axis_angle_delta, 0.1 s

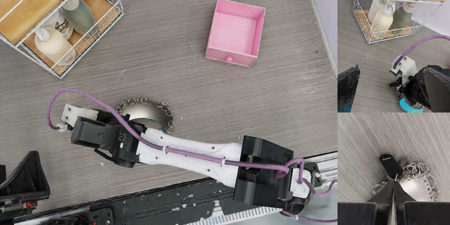R 273 148 54, 49 33 -80, 81 -51 29, 3. L 185 292 309, 99 4 -14, 10 -89 44, 85. Camera 149 21 745, 16 -4 -99, -21 -98 1

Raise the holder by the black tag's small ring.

right position: 0.5 1.1 3.0; rotation: 0.99 -0.16 -0.03 13.2; gripper: 0.0
left position: 0.0 0.0 0.0; rotation: 0.02 -0.99 0.15 0.1
